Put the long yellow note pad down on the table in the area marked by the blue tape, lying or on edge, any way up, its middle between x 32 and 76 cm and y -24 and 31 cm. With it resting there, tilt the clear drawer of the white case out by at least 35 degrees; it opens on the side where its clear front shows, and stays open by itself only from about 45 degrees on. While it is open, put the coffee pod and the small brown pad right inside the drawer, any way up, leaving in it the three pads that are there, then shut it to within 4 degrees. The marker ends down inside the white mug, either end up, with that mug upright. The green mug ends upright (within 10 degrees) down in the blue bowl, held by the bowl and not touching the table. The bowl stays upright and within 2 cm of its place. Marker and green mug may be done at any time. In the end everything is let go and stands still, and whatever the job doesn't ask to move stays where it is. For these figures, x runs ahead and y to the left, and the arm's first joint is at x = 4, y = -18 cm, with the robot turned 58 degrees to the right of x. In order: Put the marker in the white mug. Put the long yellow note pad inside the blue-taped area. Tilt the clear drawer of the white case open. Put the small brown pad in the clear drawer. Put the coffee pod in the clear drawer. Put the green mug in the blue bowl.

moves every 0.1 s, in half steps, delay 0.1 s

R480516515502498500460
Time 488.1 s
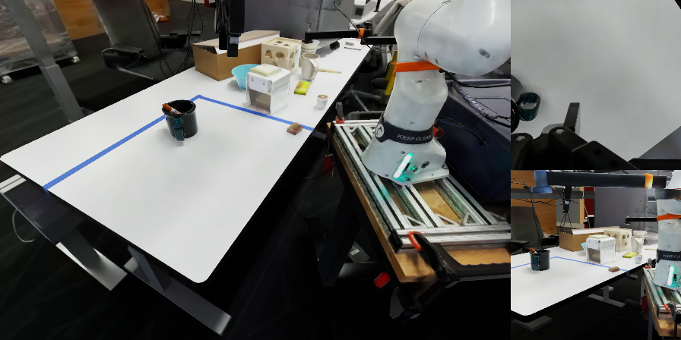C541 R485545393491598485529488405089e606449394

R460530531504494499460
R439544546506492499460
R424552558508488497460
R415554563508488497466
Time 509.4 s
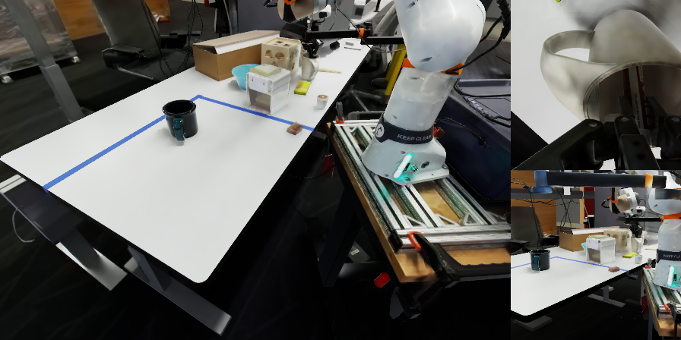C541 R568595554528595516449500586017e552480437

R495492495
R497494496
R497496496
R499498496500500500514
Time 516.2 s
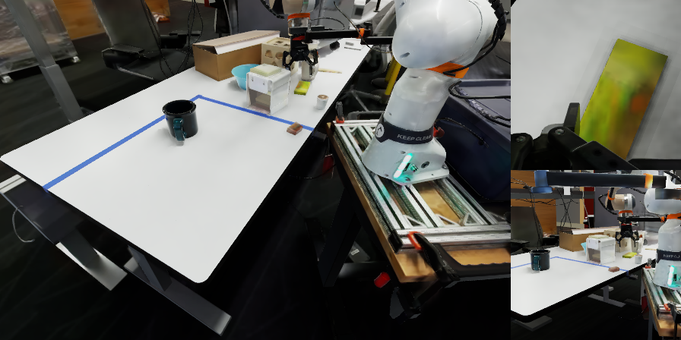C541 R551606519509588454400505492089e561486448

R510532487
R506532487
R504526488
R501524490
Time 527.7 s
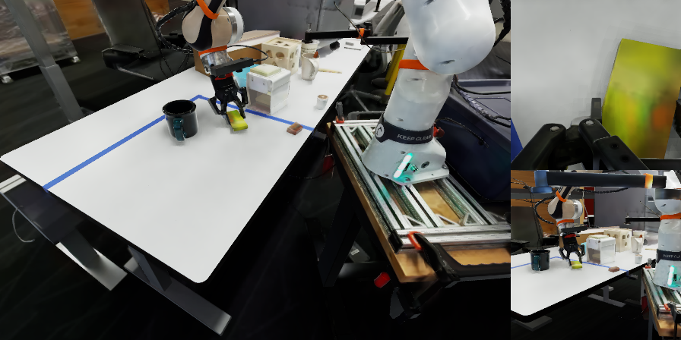C541 R484614442531588464418506443058e538476414

R493508491
R493506493503498504490
R493506493503498504490
R493506493503498504490
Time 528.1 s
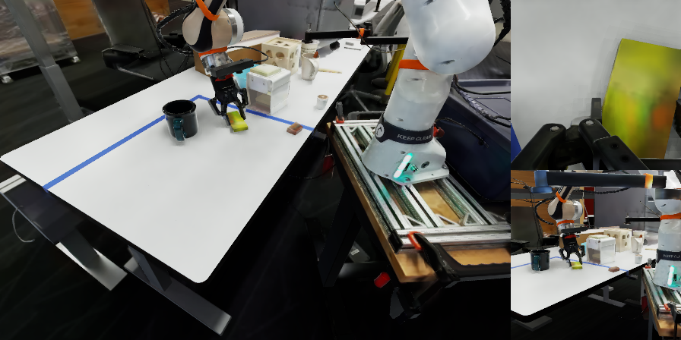C541 R484614442531588465418506443058e538476414

R495506491
R501504492
R505502495
R504500497
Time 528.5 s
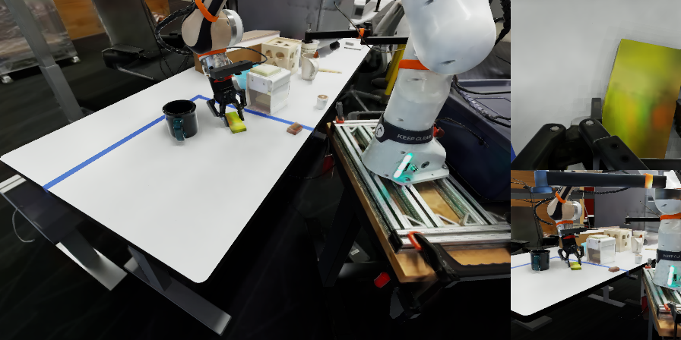C541 R483615441530589466418506443058e538476413

R504500497500500502525
R504500497500500502525
R504500497500500500525
R504498499498500500518
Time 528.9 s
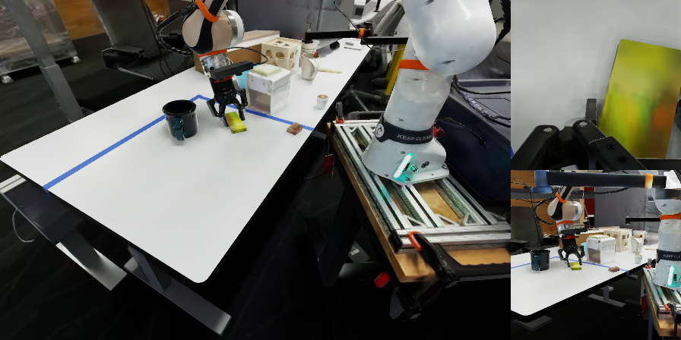C541 R483615441530589466418505443070e538476413

R500494502500500500508
R497492504
R497492504
R499494504
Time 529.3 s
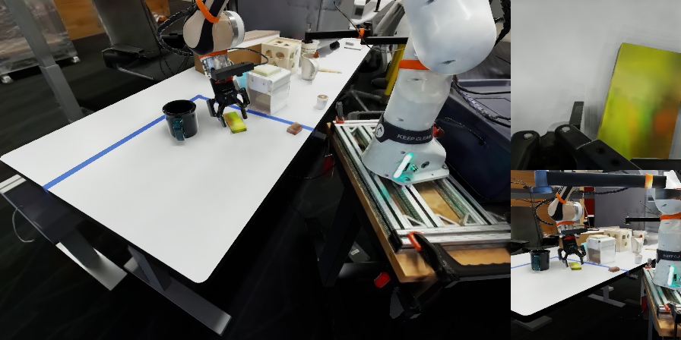C541 R483615440529589466418505443083e538476413

R500496502
hold
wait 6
R502470500498500500506
R502440500498500500506
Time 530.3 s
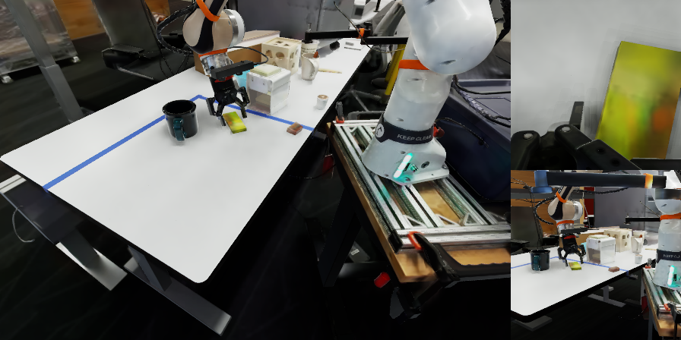C541 R483615441529589466418505443084e539474412

R504394515508502499505
R508360527521504497500
R518342545533510496500
R529338552543514496500
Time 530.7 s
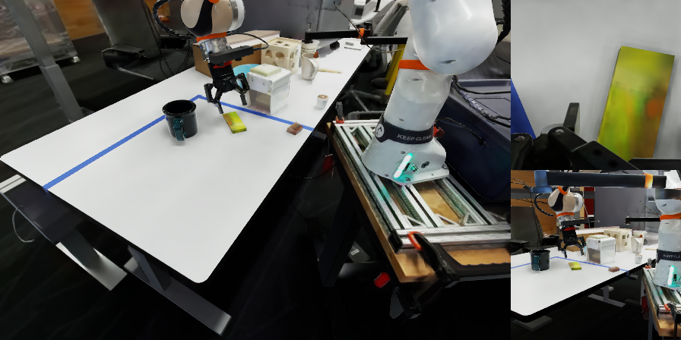C541 R483601444528591469417507444089e544469410

R544346560544520500500
R554356566544524504500
R571386584537524511500
R583414602532522518500
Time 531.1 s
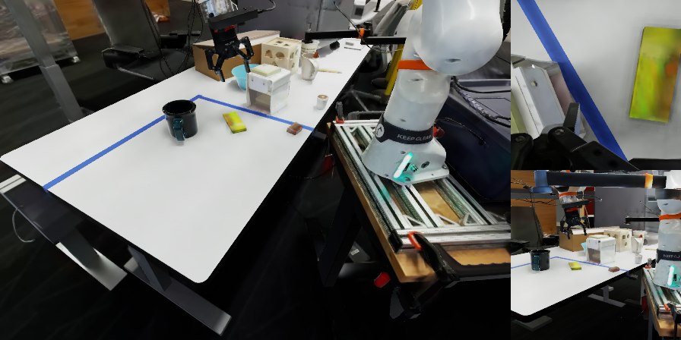C541 R488576456525596487412517455089e560458405

R589452621527516524500
R592480629523514527500
R584500626516508528500
R576510621512502528500
